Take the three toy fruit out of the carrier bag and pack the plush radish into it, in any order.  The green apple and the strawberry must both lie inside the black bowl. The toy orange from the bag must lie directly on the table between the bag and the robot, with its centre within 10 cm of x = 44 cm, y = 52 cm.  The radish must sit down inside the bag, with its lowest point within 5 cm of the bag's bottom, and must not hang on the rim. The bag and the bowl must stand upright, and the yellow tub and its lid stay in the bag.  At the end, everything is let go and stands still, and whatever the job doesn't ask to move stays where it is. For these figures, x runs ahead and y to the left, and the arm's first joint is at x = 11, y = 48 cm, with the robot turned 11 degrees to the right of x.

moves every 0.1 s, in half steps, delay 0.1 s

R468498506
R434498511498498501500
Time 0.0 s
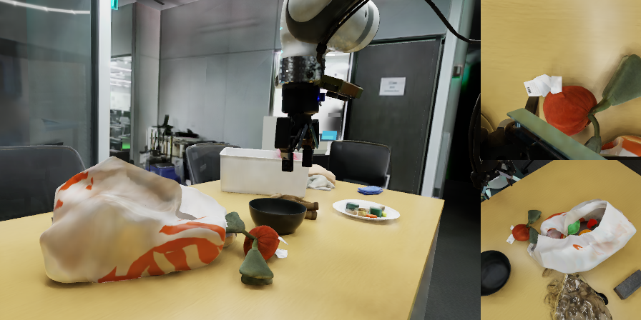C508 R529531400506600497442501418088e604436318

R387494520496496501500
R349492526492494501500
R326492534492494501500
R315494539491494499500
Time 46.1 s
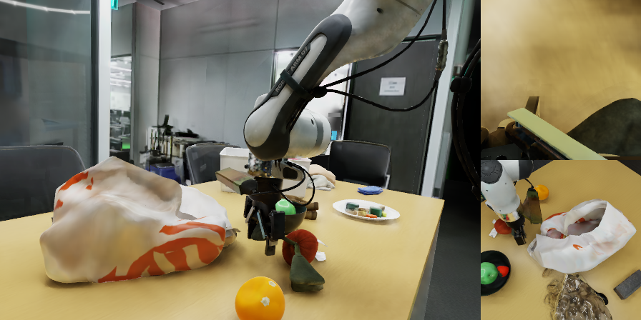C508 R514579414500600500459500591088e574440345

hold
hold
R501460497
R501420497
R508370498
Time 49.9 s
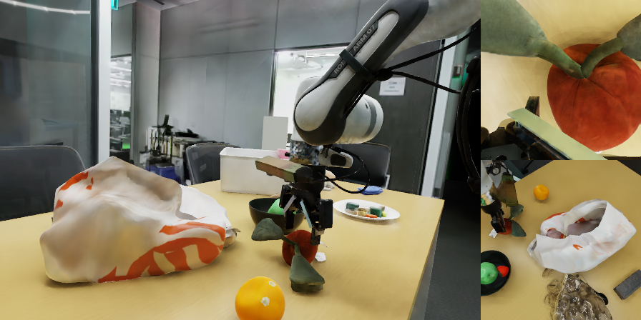C508 R536572410501600502453499588088e592435334

R496554501
R496538501
R496524501
R496512501
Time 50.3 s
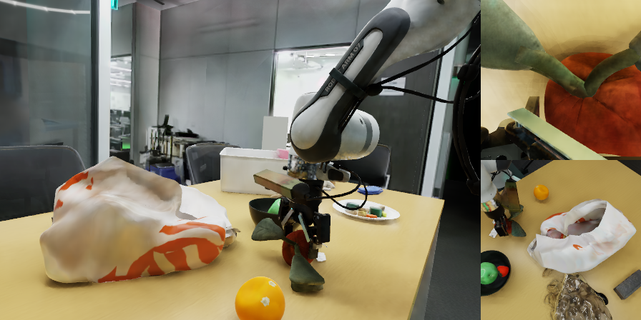C508 R536578410501600501453499588088e588436338

R496504501
hold
hold
hold
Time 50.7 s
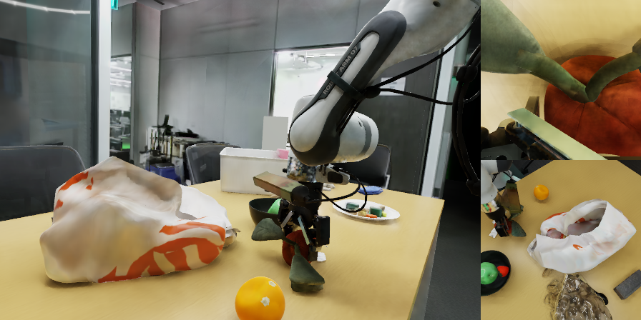C508 R536579410500600501453499588088e587436339

hold
R499502504
R499502504
R499502504
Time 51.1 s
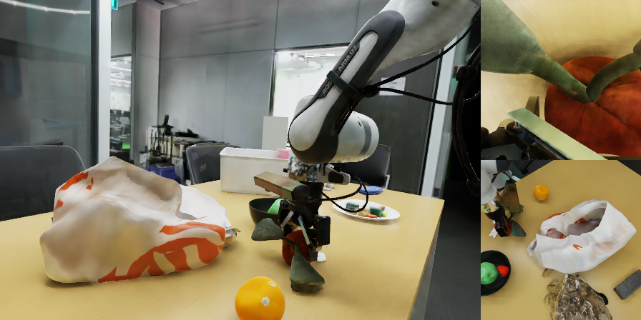C508 R536579410500600500452500588088e586436339

hold
hold
hold
R500498500500502500460
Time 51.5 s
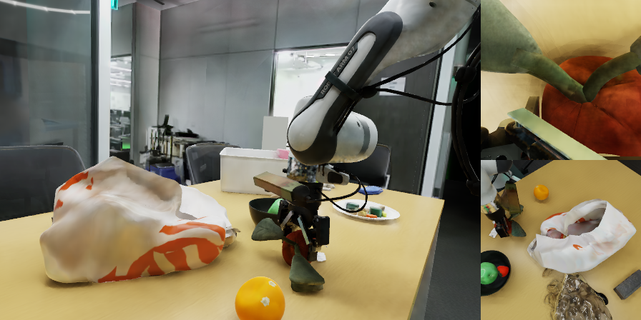C508 R536579411500600500452500588088e586436339

R500498500500502500460
R502498499500502500460
R501498497500502500460
R501460497499502498460
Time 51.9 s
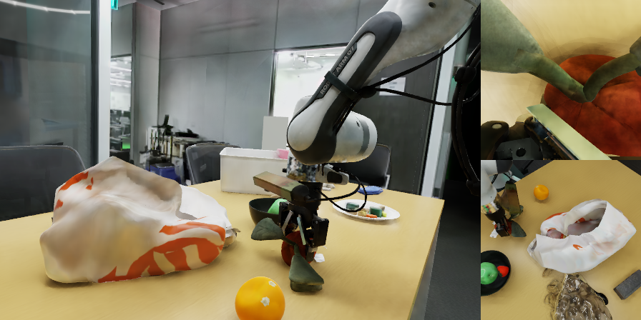C508 R536579411500600500452500588071e586436339

R501420497499502498460
R497370497499496498460
R492328494500488500490
R468324492502462499490
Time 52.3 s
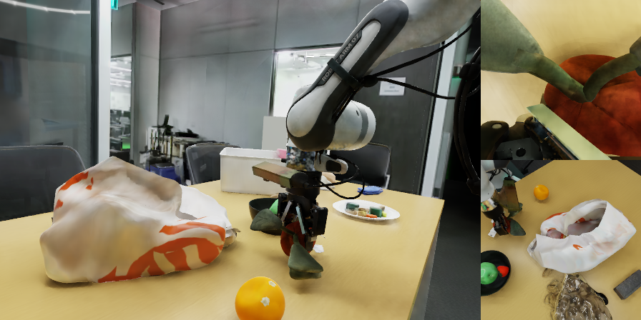C508 R534568412499600499451500587071e591435335

R448334490502436499490
R429366487503416497490
R417396489503406495490
R410422494502400493490
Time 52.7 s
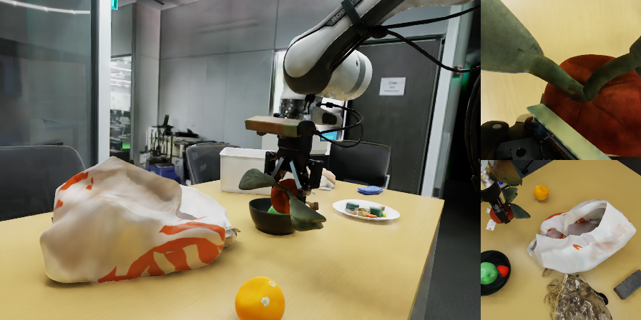C508 R523546411497600501424497565071e598435328

R405436497499398492490
R399450501499398492490
R392460504499400492490
R385472504499400492490
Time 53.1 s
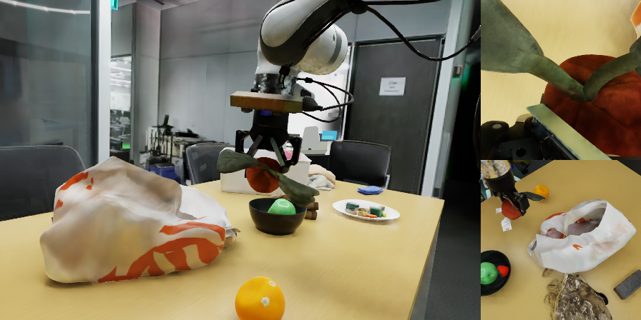C508 R509537410497600501402497520071e593435331

R379480504499398492490
R377488504499398492490
R373494505498398492490
R374496507498400492490
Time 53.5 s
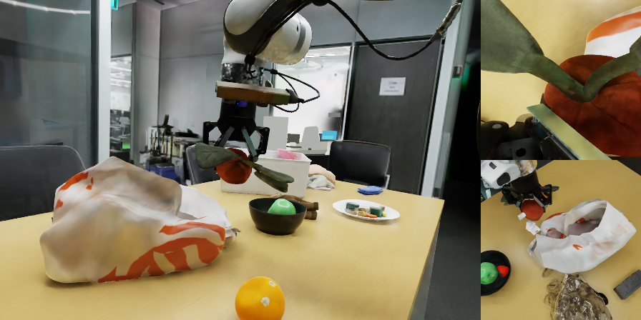C508 R491534410497600501405498469071e582436336

R372496508498400492490
R372496508500400494490
R370494509500400494490
R367500505500400494490
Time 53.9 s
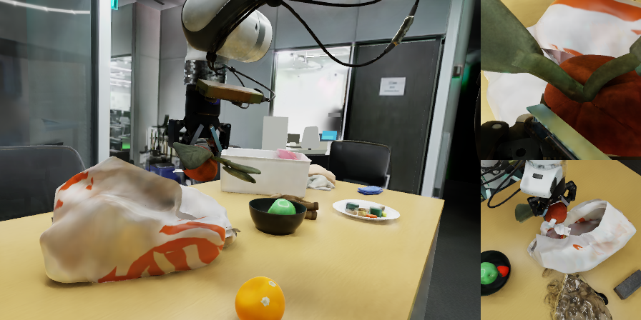C508 R474535410498600501428499431071e570440341

R363506505498400494490
R370530500498420494490
R377552496498440494490
R394576492498466494490
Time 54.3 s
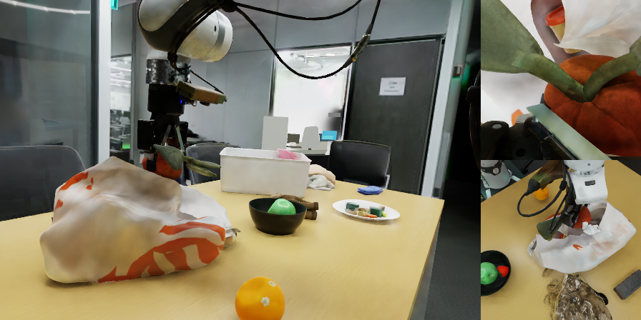C508 R456537409498600500466500406071e557446346

R406590489499482496490
R426602493499492496490
R441608498
R461614504
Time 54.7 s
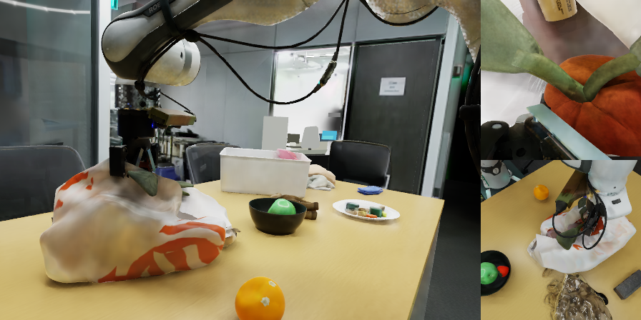C508 R443553405501600499477499403071e544456350

R475616508
R484598509
R489580506
R493562504
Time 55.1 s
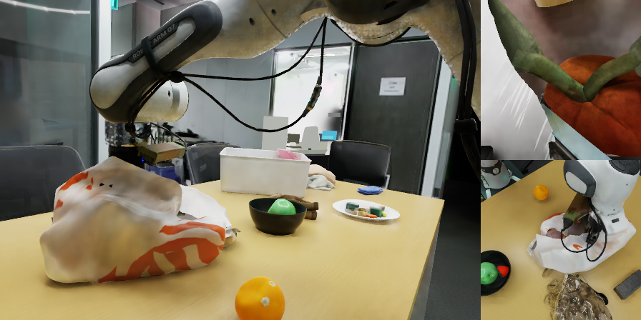C508 R440571406502600499477500403071e537462352

R497552503
R499532503
R501516502
hold
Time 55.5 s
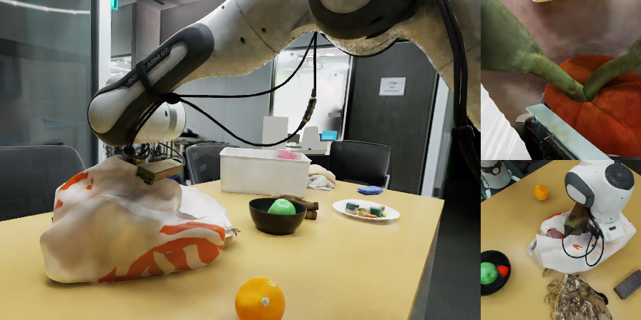C508 R439577406502600499477500403071e535465353

R501494502
R503494501
R504494501
R506494498
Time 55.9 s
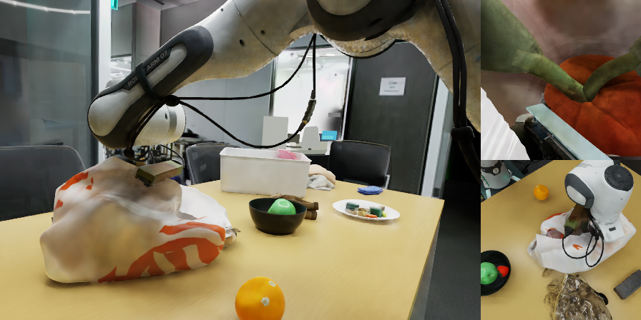C508 R439578407501600500477500403071e535466353

R505496496
R505496496
R503496497
hold
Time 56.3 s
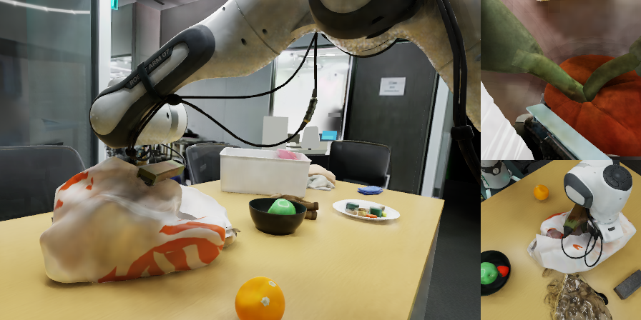C508 R440577407500600499477500403071e535465353

hold
hold
hold
hold
R498502501500498500517
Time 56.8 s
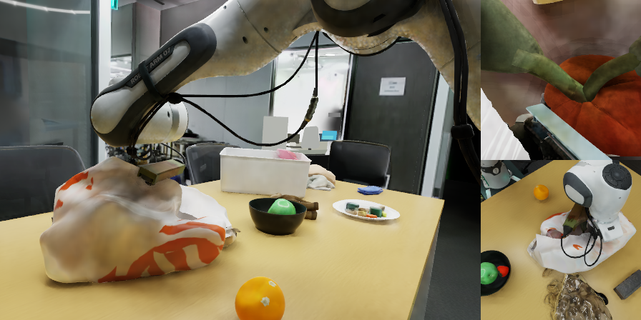C508 R440577406500600499477499403071e536465353

R498500501500498500517
R498498501502498499517
R499496503502500499512
R499458503
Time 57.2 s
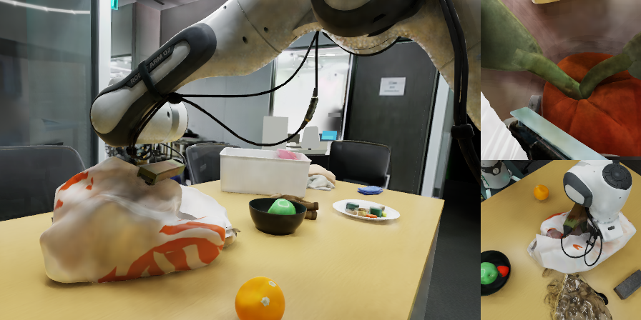C508 R440577406500600499477499403088e536464353

R501422502
R508374506
R521338506
R547324516
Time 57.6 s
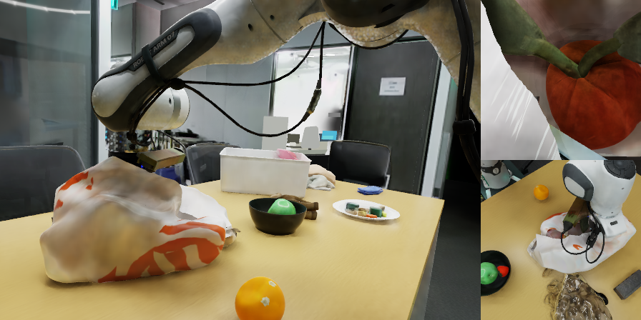C508 R439567406498600500477499403088e539461352

R572326527
R596338538
R608350543500498494500
R607370539500498494500
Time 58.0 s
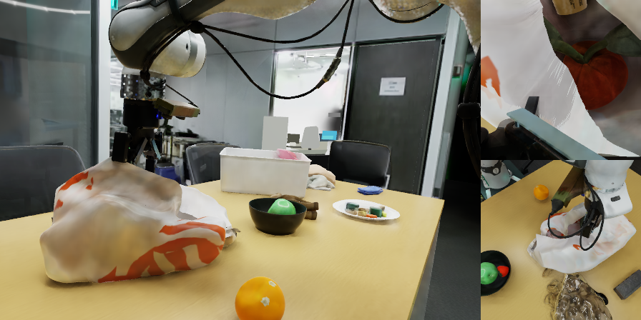C508 R448538411498600500476499403088e550451349

R600386530500498494500
R573430516500498494500
R546466506500498494500
R525494500500498494500
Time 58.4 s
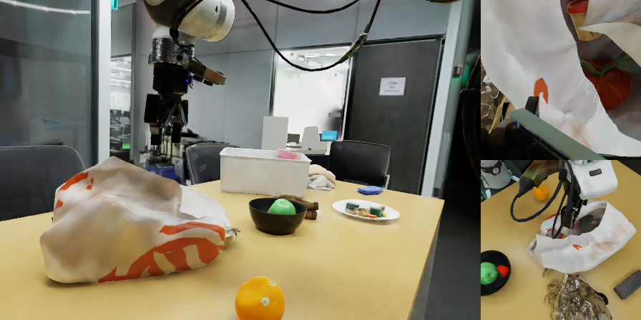C508 R458523415497600500477499403088e558446347

R515508499499498492500
R511510501501498491500
R509506501502498493500
R505502503
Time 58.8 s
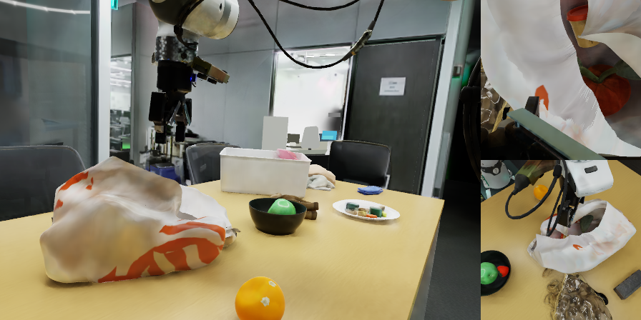C508 R460523415498600499477499403088e559445346

hold
hold
hold
R497500503
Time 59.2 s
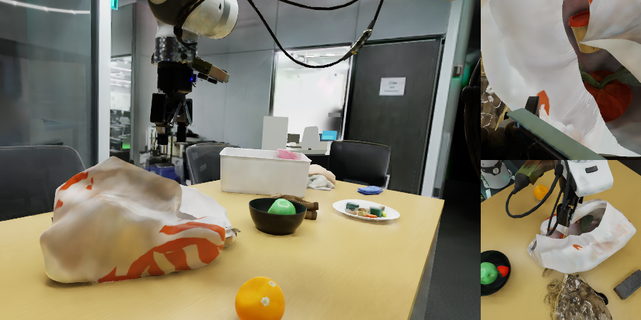C508 R461524415500600500478500403088e559445346

R497500503
R497498503
R497498503
R497498503
hold
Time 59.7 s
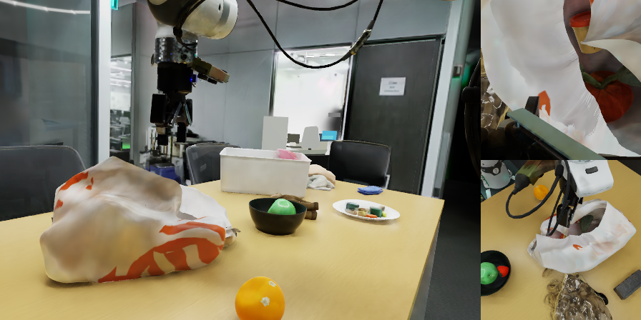C508 R461524415500600500478500403088e559445346

hold
hold
hold
hold
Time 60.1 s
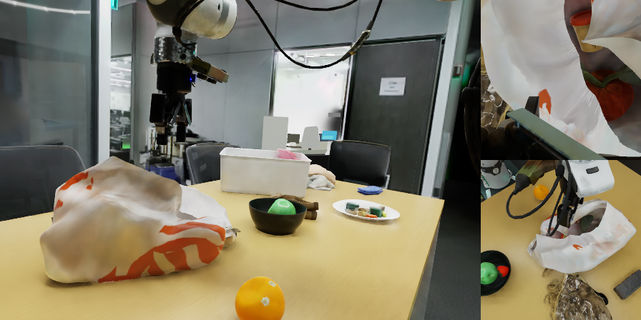C508 R461524415500600500478500403088e559445346

hold
hold
hold
hold
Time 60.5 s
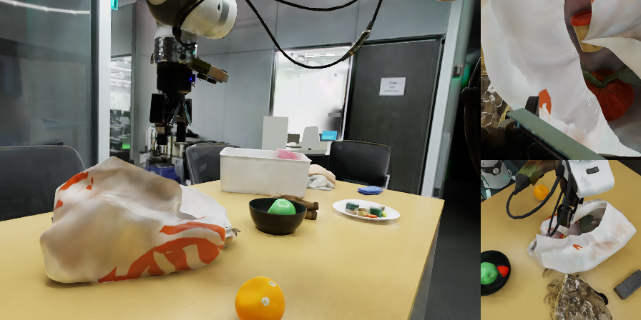C508 R461524415500600500478500403088e559445346

hold
hold
hold
hold
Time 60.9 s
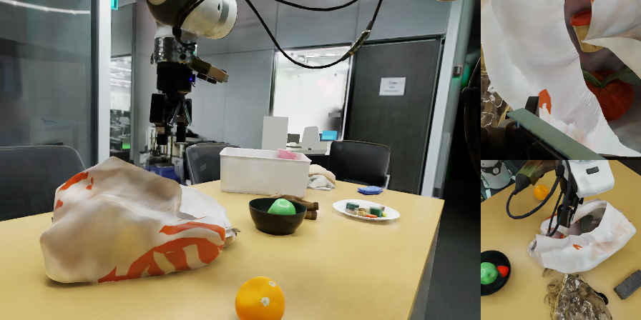C508 R461524415500600500478500403088e559445346

hold
hold
hold
hold
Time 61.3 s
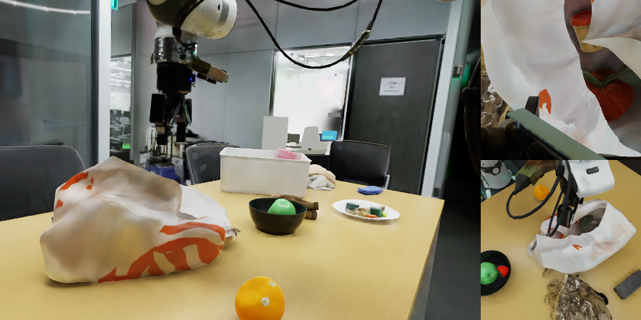C508 R461524415500600500478500403088e559445346

done
